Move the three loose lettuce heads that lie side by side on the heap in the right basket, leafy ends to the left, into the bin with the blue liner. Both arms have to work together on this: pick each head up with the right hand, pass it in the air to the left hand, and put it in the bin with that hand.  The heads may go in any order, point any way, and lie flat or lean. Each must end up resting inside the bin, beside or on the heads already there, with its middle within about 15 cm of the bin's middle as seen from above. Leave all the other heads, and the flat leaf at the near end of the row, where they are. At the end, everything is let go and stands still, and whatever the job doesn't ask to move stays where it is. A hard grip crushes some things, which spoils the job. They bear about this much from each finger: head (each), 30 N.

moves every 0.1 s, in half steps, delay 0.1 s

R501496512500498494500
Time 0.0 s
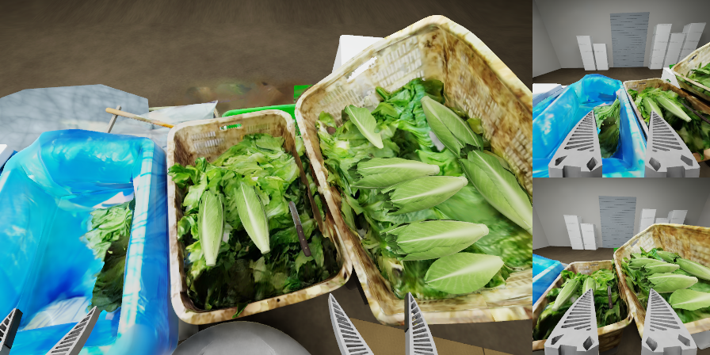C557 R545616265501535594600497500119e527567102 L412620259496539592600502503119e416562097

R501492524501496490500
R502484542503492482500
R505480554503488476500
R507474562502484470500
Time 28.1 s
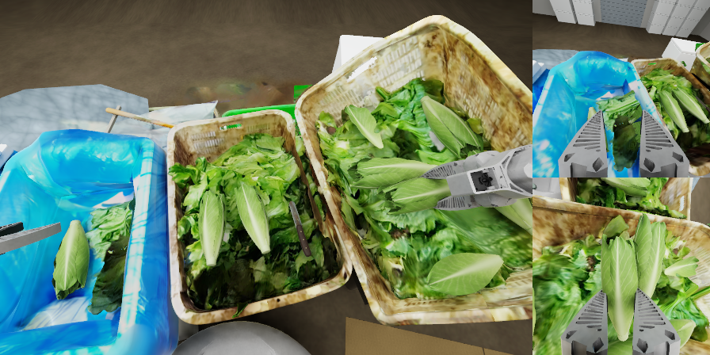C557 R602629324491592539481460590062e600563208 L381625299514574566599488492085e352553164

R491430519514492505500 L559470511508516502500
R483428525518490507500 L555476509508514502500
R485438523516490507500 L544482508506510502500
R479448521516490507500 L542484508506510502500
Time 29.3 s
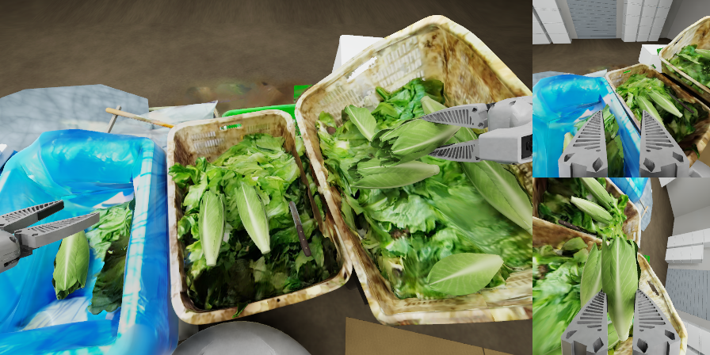C557 R585598340468569565475428565062e602561205 L407614303528566569595494468085e352551168

R437502522519486509500 L544484508506512500500e501514512
R435498520520486507500 L544482508506510500500
R431500520524486507500e480546497 L548484507508512500500
R433504516520486507500e476550501 L544486508508512500500
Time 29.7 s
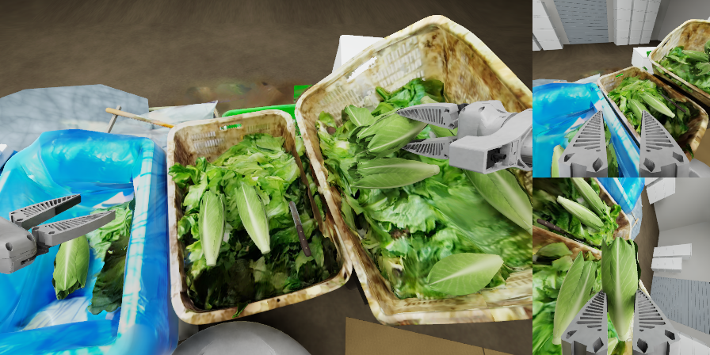C557 R573596346459557571473418550062e600567205 L416612305534563570592495460085e352551171

R422520508519486509500 L546486505506512500500
R422512510522486507500 L548486507506512500500
R426510508520486505500 L544486508506512500500e503516518
R426510504520486505500 L544486508506510500500e503524518
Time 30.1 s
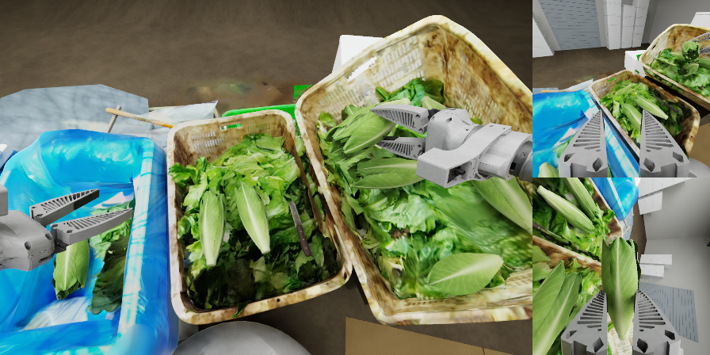C557 R559598349450544575472410534062e596575204 L426610306540560569588496452085e352551174

R418510503522486505500 L547482509508510498500
R418514499522486503500 L543484510508510500500
R418514495522486503500 L544486508506510498500
R415514491520486503500 L544486508506510498500e503516522
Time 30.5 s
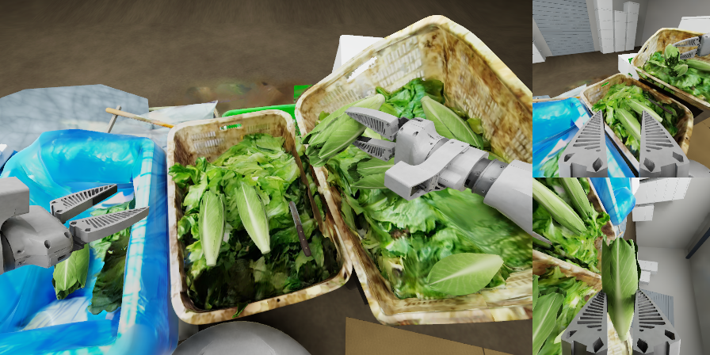C557 R547599350445532577472406519062e592581203 L434609307545558568585497447085e352553177

R415514489520486503500 L545486510506510500500e505524522
R444506493514490501500 L530488506504508500500
R445508491514492501500 L526486507506506500500
R431506488518490499500 L536494504504508498500
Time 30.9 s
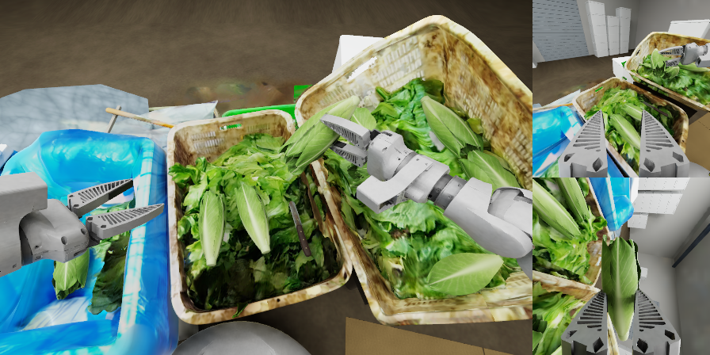C557 R533601349438521576471404503062e588587202 L443607308550555567581498441085e353556181

R417514481518488499500 L544490506506508498500
R445504489514492501500 L527486509504504500500e507520516
R445504485512494499500 L527488509504504500500e507524516
R435504480516494497500 L532494506504506500500
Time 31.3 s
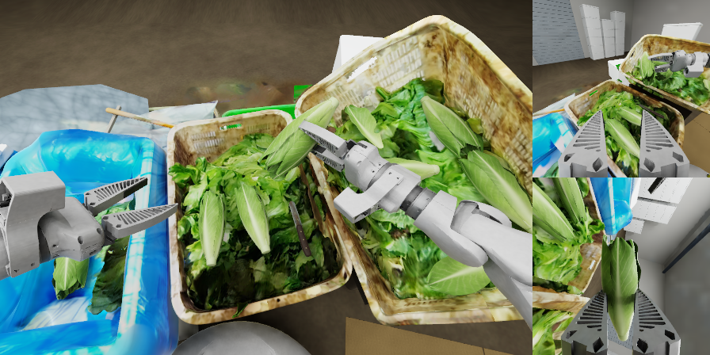C557 R522603347434514574469405490062e584592200 L450606309554553566578499437085e354558185

R418508471518490497500 L538492506504508498500
R445506481512494499500 L528490506504506498500
R447502479512494499500 L523490509
R434502472516494495500 L526494505504504500500
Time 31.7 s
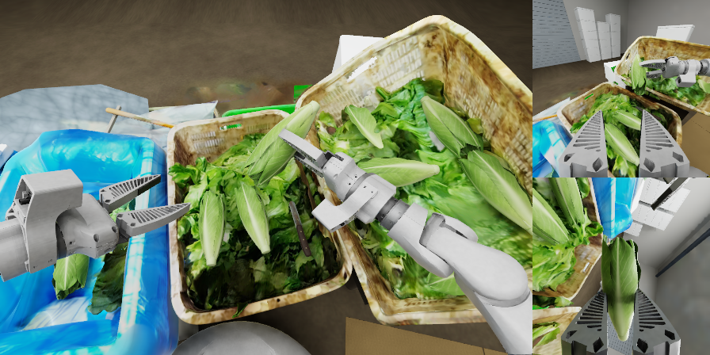C557 R511605343432509573468407481062e582595197 L456606309557551564575499434085e355560188

R422504464516494495500 L530494504504504500500
R447500475510494499500 L522494503
R446500471508494500500 L514492505502502500500
R438500465512496495500 L516500503502502500500
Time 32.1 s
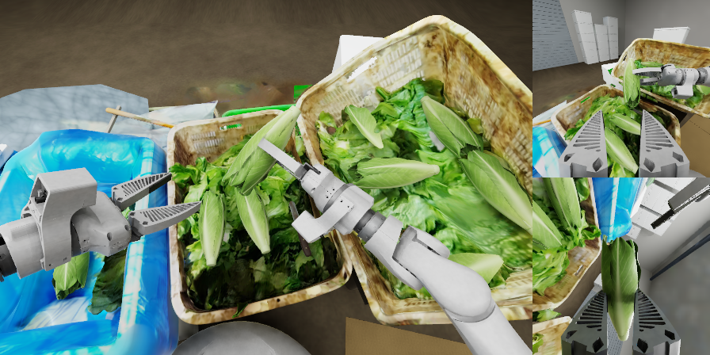C557 R500606338430504572465411471062e579598193 L462605310559549564574500432085e356562192

R427502456512496495500 L518502503502502500500
R448502469508496498500 L512500503
R456500470506496500500e485514485 L508496504
R456496470506496498500 L506500504500502500500
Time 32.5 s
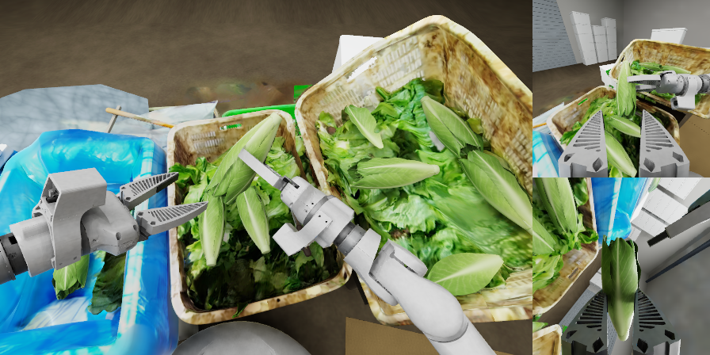C557 R491607333429502571462414465062e577601190 L465605310560549563573500431085e357564193

R456496470506496498500 L506502502
R465496476506498500500 L504502502
R469500480 L504502500
R473498483502498500500 L500504500
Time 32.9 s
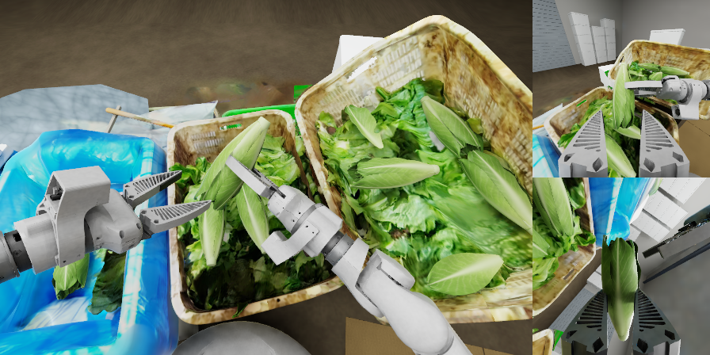C557 R484606328429500570461417461062e574603186 L466605310561548563572500430085e357564195

R477498483 L498504500
R479498485 L498504500
R479500485502496500500 L498504500
R479498487
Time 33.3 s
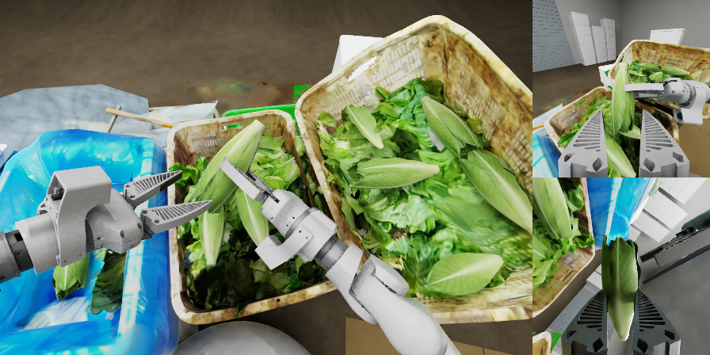C557 R482606326429500570461417460062e574604185 L466605311561548563572500430085e358564195

R479496487
R479496487502498500500
R483498487
R485498491
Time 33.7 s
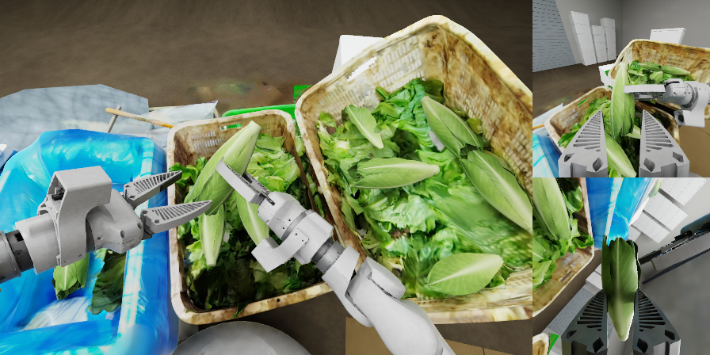C557 R480606325429500570460418460062e573604184 L466605311561549563572500431085e358565195

R488498493
R490498495
R490496495
R490498495
R494496496
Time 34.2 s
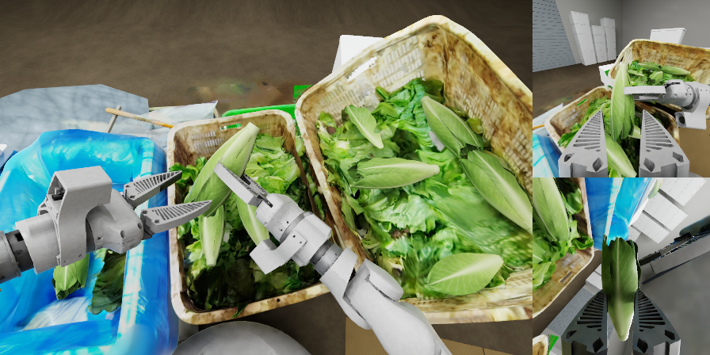C557 R479607324429500570460418460062e573604184 L466605311561549563572500431085e358565195

R496496498
R498496498
hold
hold
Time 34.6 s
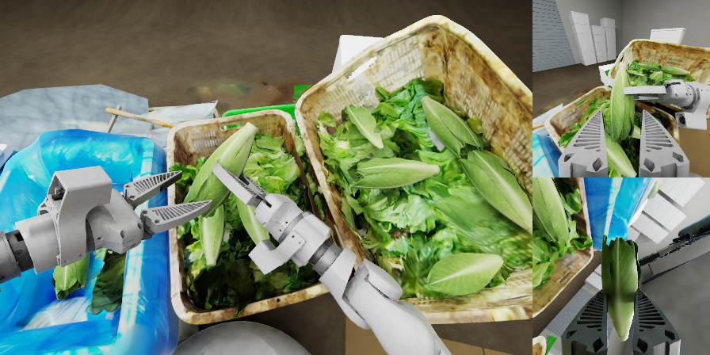C557 R478606324428500570461418459062e573604184 L466605311561549563572500431085e358565195

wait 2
L517512515500500500495
L530522526500500500495
L522508529502500500495
L515502525502500500495
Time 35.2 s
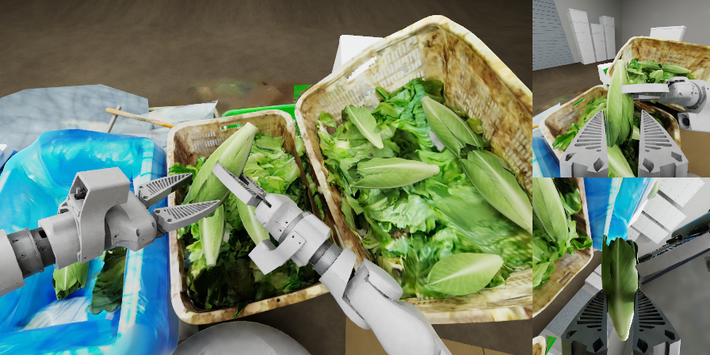C557 R478606324428500570461418459062e573604184 L470609313561549562572500430079e360568199

L515508523502500500495
L515508521502500500495
L513506517500500500495
L509502514500500498495
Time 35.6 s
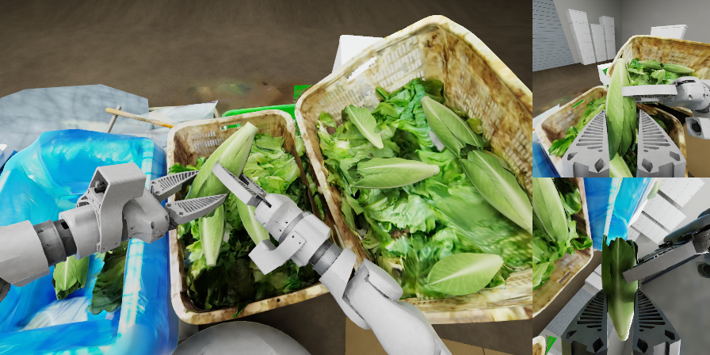C557 R478606324428500570461418459062e573604184 L474611316561549562571500430070e363570203

L505502512502500500495
L507502510502500500495
L511498509500500498495
L509500510500500498495
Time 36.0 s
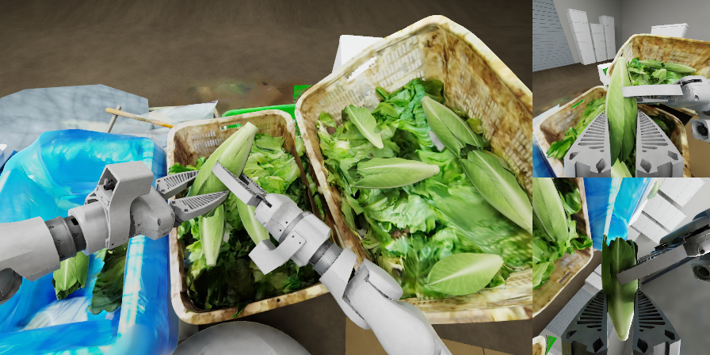C557 R478606324428500570461418459062e573604184 L474612318560549563572501430063e364571205

L508502508500500498495
L510504505500500498495
R496500498 L508502504500502498495
R494498496 L504498502498504496495
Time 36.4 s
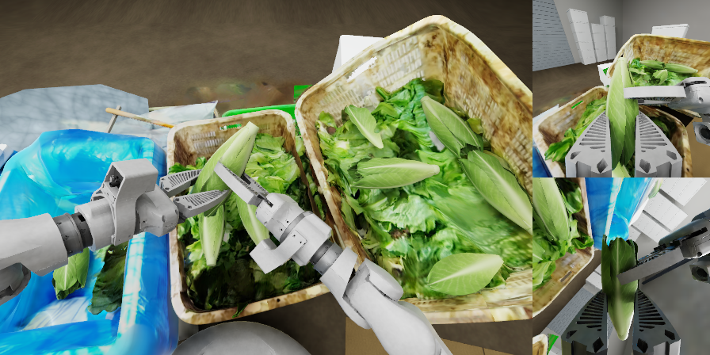C557 R479606325429500570460418460062e574604184 L476613320560549563572500430057e365572206

R494496494 L498494498498502494507
R492496494 L498494498
R494498496
R496500496
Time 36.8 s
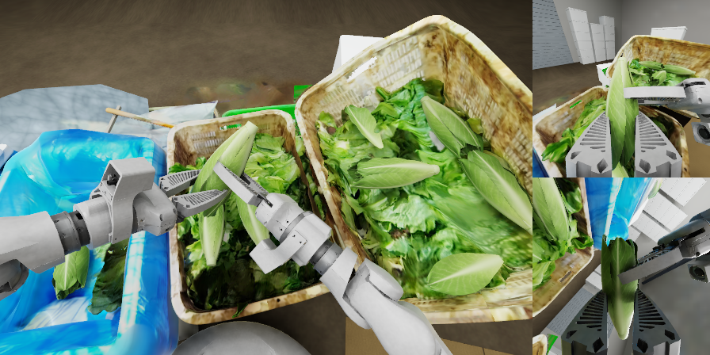C557 R479606324429500570460418459061e574604184 L475613320562549562571498430056e365572206

R496500496
R496500496
R496500496
R496500496
R496500496
R496500496500498500540
R496500496500498500540
R500502498500500500526 L500496500
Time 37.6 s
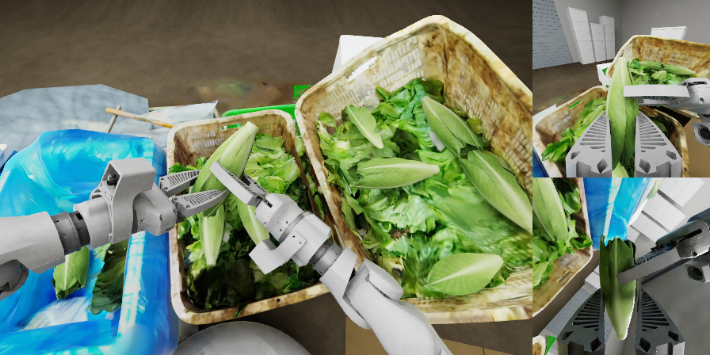C557 R478606324428499570461418459078e574604184 L475613320562549562571498430056e365572206

R502502500500500500507 L500494502
R512502491 L500496502
R523502483
R545494477 L484502501
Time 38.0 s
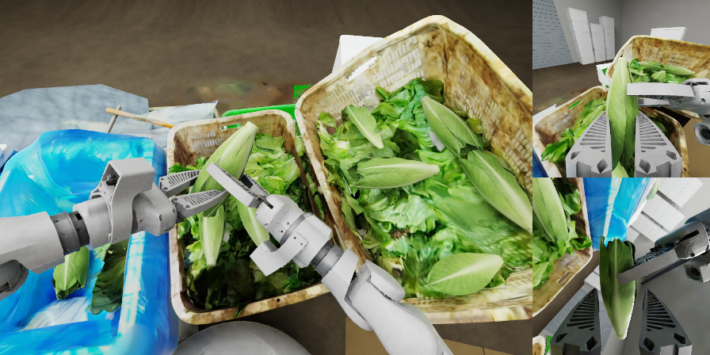C557 R479605323428499569461418458103e575603183 L475613320562548562571498430056e364572205

R563488476 L468504500
R564484496492502498500 L452512497
R555484517482504497500 L446516495
R552476527482504497500 L444518495
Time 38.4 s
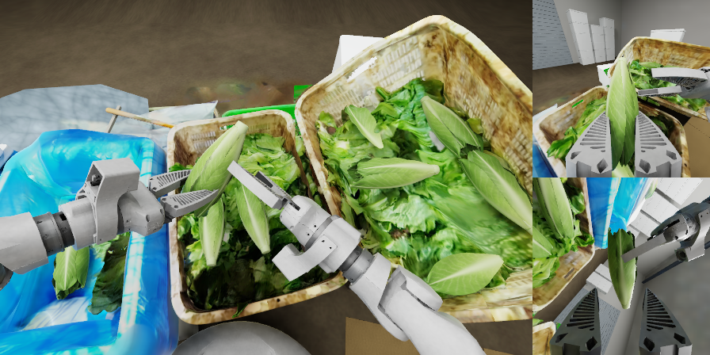C557 R491602321429501570461416463103e582599180 L469613319563548562571497430056e361569202

R546474535482504497495 L436518494496494504500
R545476546480506497495 L427518490496490504500
R547472551480506499495 L425520486496488504500
R530480532488504499495 L455520488496492504500
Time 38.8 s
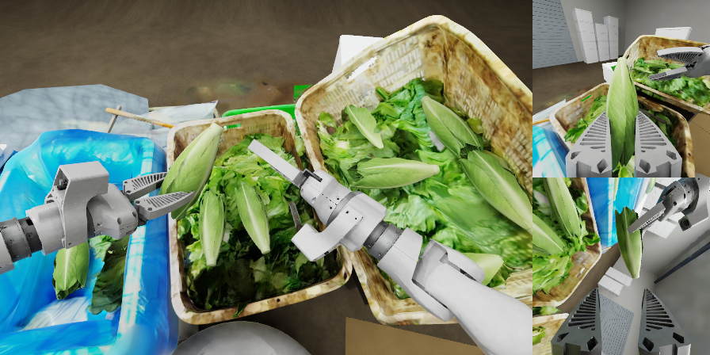C557 R499598327431511572460412476098e586594185 L458614319560549563573498432056e358564196

R530482530488506499495 L457520486494492504500e494496472
R536486536482508499500 L441512485494486502500e492496460
R546478543480508499500 L429524478492484502500
R530482528488506499500 L457530478492490504500
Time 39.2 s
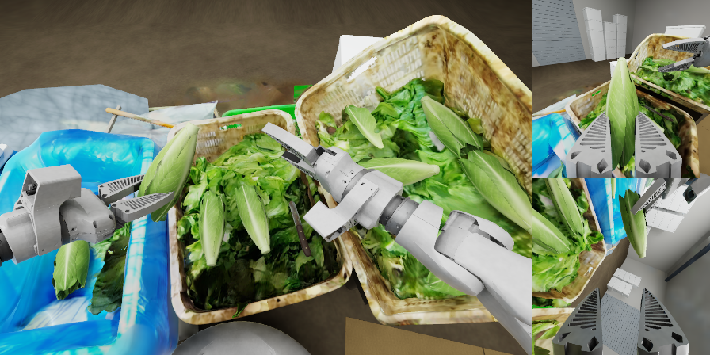C557 R505596334434520572460409489093e588591192 L446614318554550567579498438056e355561189

R530486526490506497500 L457526480492488502500
R538492530482508499500 L439514481492484502500
R548488537480512499500 L427526476490482505500
R531488524488508499500 L457528478492488502500e502516472
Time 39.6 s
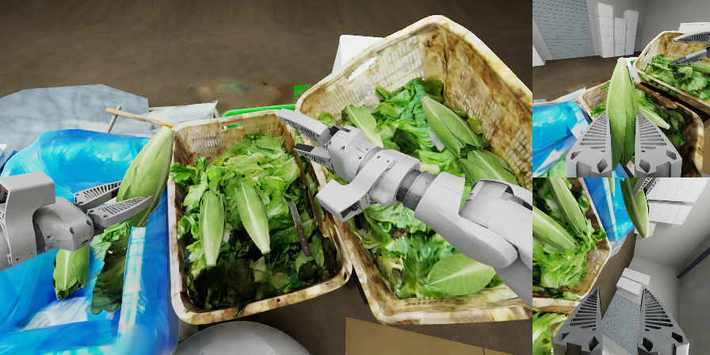C557 R513594341438531572459409504093e589587200 L433615315546554571585496448056e354559181

R533490522490508499500 L459528478490486501500e504522472
R545498524482510499500 L439518479490482501500
R554496527480514499500 L429520476490478503500
R535492520490510499500 L459524478492486502500
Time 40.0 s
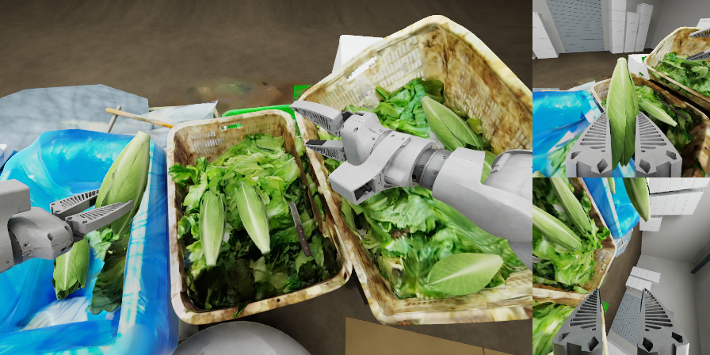C557 R520593344443539572460410517093e589584205 L422617312537557573591494458056e354561174

R535496516490510499500 L461524478490486501500
R547504515482512499500 L441518479490480499500
R557500519480516499500 L429522476488478499500
R537496516490510499500 L459522480490488499500
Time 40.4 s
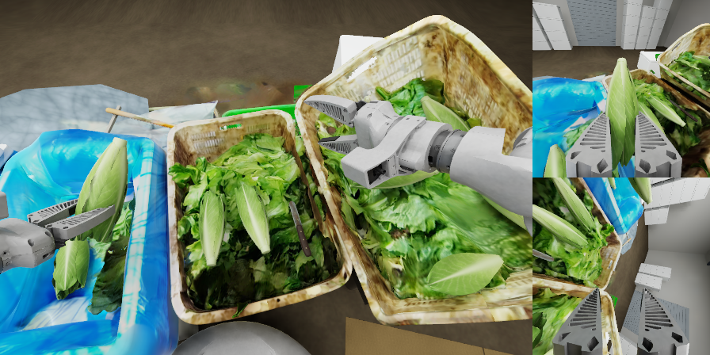C557 R528594347448548571461413530093e590581209 L411620309528561574595491471056e355563169

R537498510490510499500 L455524482492486500500
R548508507484514499500 L439526477490480499500
R557506511482518499500 L430532474488476497500
R556508507482518499500 L434540474488476497500
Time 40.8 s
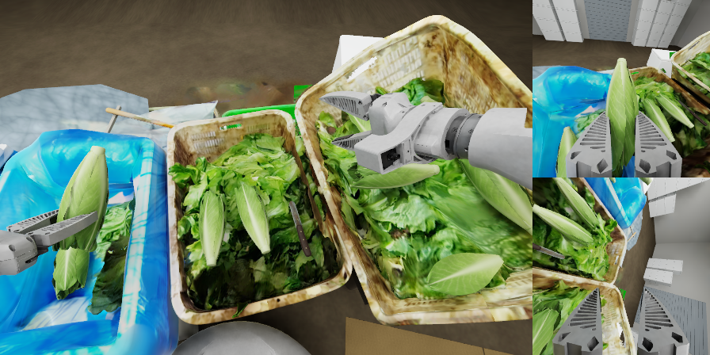C557 R537595349455555570463417542093e590578212 L400623305521565573598488483056e355565165

R556506505482518499500 L436544474488478497500
R556508503482518497500 L436546474486478497500
R536502502490512499500 L459532482492486498500
R536502500492512498500 L467538488494488498500
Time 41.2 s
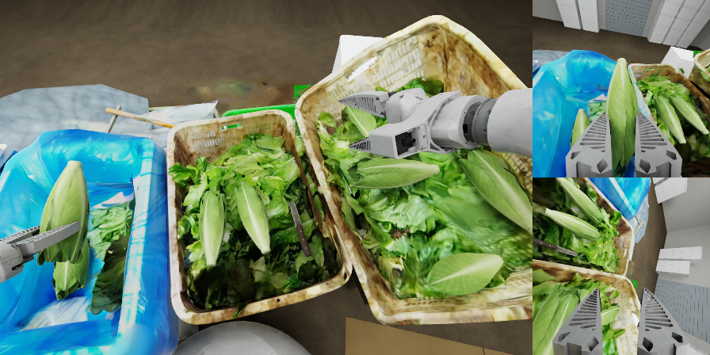C557 R547598349463564567468424556093e590576215 L389631301512570571599484499056e357568162

R550512495486516497500e518472501 L465554484490484495500e504506494
R556514495484518497500e520466503 L455564484490480495500e504508496
R546498501492514498500 L469538490494488498500
R542502498492514498500 L482544493494490498500
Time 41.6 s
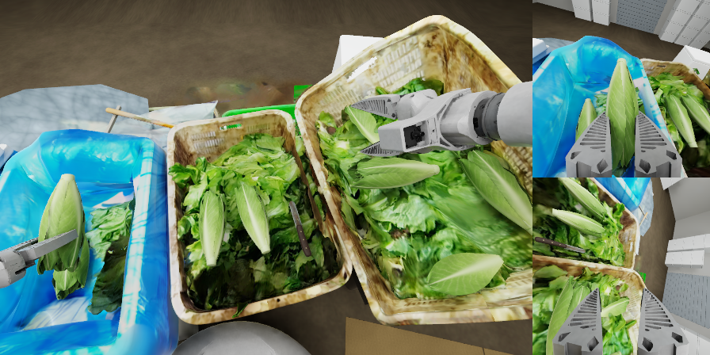C557 R555600348471571564473429565093e592572215 L382640298507573568598481510056e358570161

R551516489486516497500 L482562493494488496500
R559516489486520495500e516470501 L476570495494484496500
R540506496492514496500e520468495 L486542499496490496500
R548498495494514496500 L490542501
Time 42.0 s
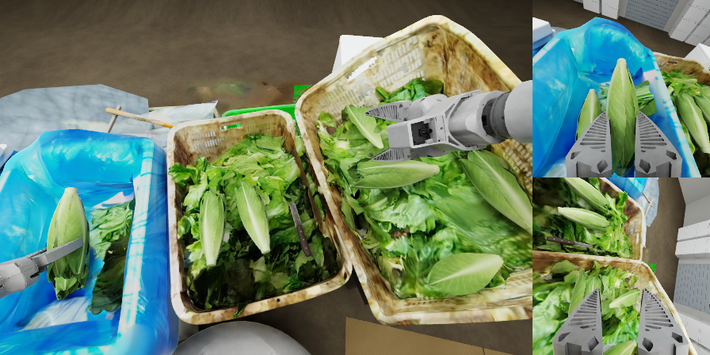C557 R562605346478577560478436574093e593569215 L379651297504576565596480518056e359573162

R560508491490518497500 L492560500500498500500
R565518484488520495500 L498568498
R546510491494514496500e512480495 L498542498498498500500
R537510490494510496500e514478491 L498534500
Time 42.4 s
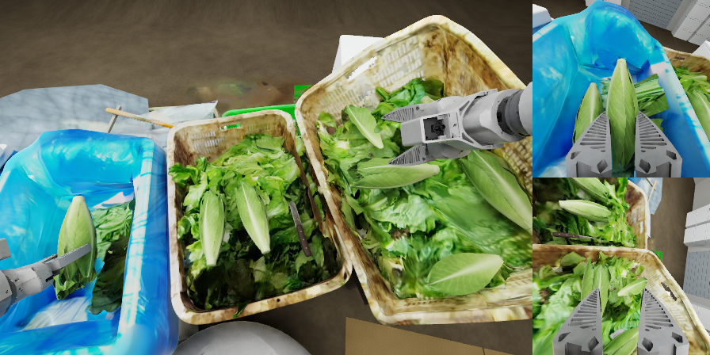C557 R573607343486581556485442580093e595566215 L378663297503577564596479520056e360576162

R544502492496510496500 L496536504
R540504492496510498500 L498536502
R531510488494510498500 L498526502
R524510491496508498500 L500520502
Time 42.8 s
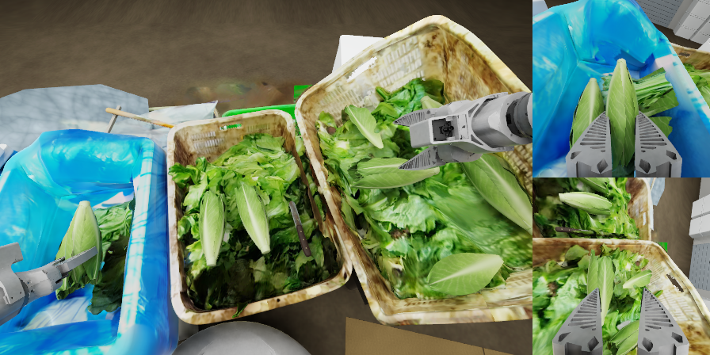C557 R579609341491584554489445583093e597563214 L377669297503577564596480521056e361578163

R522506495498506498500e510486493 L500516502
R522506495e512484491 L500514502
R520492499 L500512500
R516498497500504498500 L500510500
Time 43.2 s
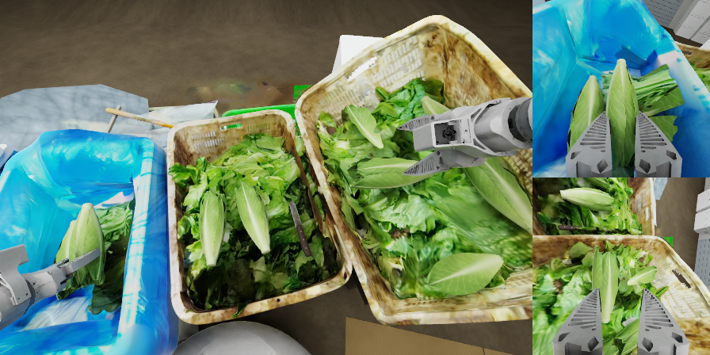C557 R583611340493585553491447584093e598561213 L377673297503577564596480521056e362578164

R512504495 L500510500
R514506495 L500510500
R516506495498504498500 L500510502
R512504497 L502506502
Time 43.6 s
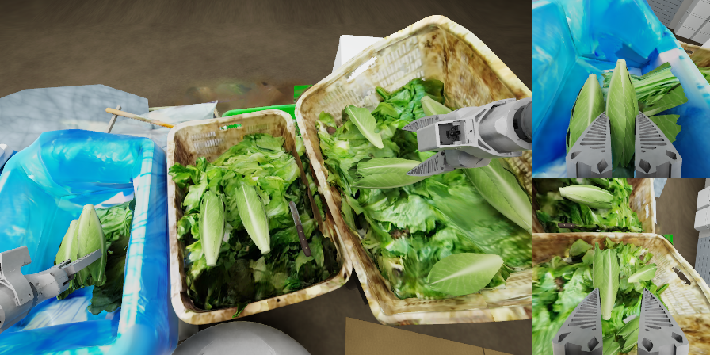C557 R584611339495585553492447584093e599561212 L377674297503577564596480521056e362579164

R508502500
R506500500e504490500
R504500500e504490498
R506490504
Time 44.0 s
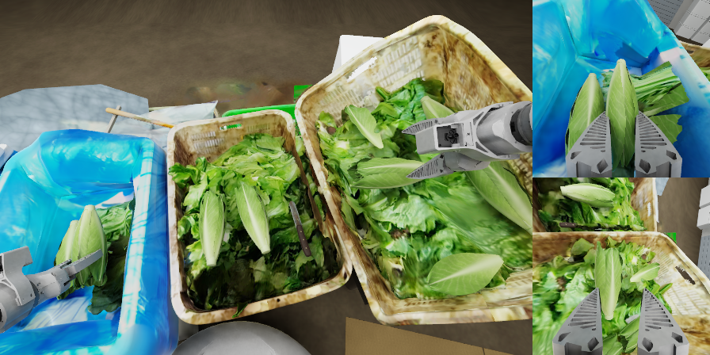C557 R585612338495586552493448585093e599560212 L377675297503577564596479521056e362579164

R504496502
hold
hold
hold
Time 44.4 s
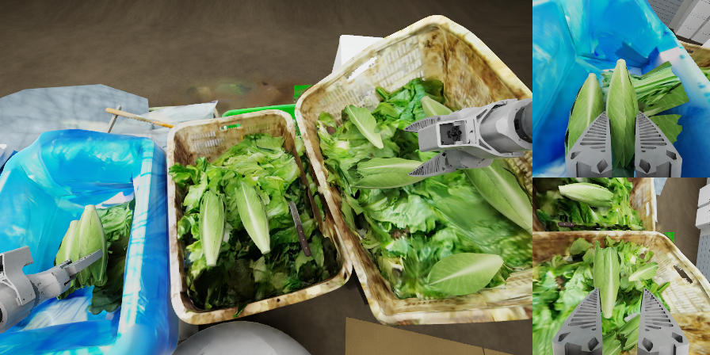C557 R586611339496585552493448585093e599560212 L377675297503577564596480521056e362579164

hold
hold
hold
L500504500
L498510500
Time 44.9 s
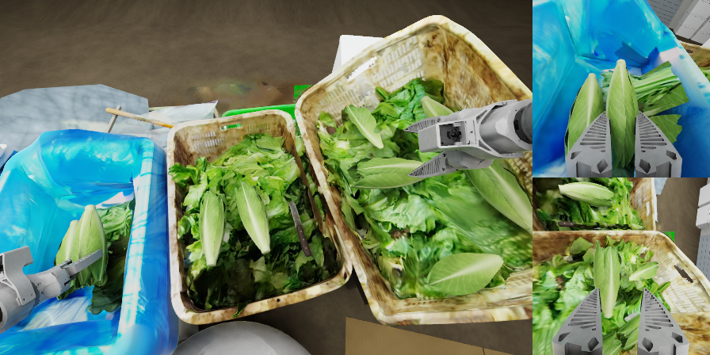C557 R586611339496585552493448585093e599560212 L378675297503577564596480521056e362579164

L498508500
L500508500
L500510500
L500508500
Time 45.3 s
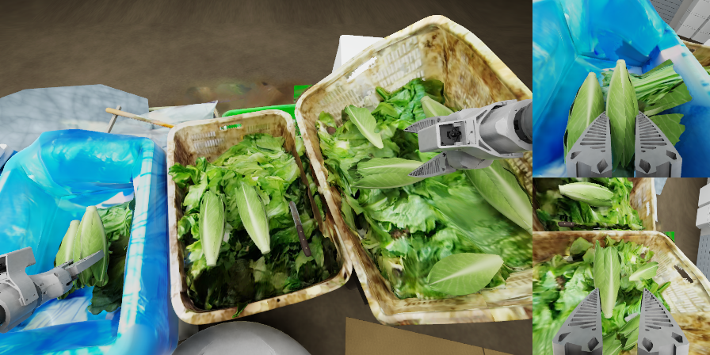C557 R586611339496585552493448585093e599560212 L377677297502577564596480521056e362580165

L500508500
L500510500
L500508500
L500500500
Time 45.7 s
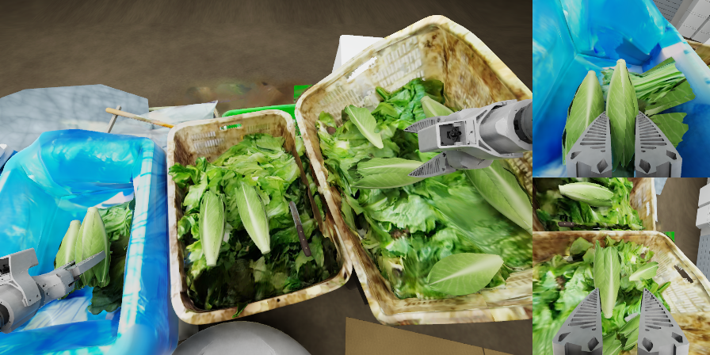C557 R586611339496585552493448585093e599560212 L378679297502577564596480521056e363580165

L500500500
hold
hold
R502508494498500500495 L500500500500500500524
R503516486496500500495 L500498500500500500524
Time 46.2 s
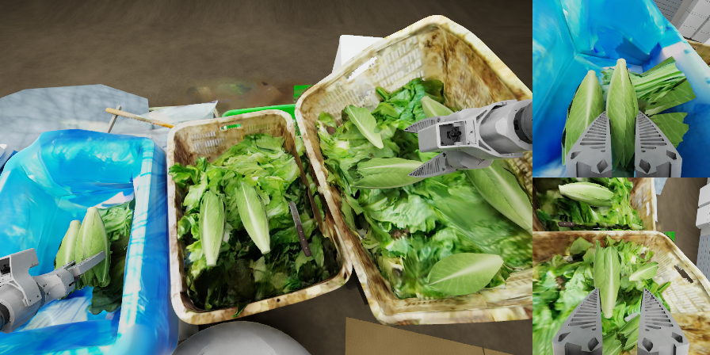C557 R586611339496585552493448585092e599560212 L378679297502577564596480521061e363580165

R505536482490500501495 L500498500500500500514
R505552480484500499495
R502556494484500499495 L500492498
R499550510486500499500 L500486498
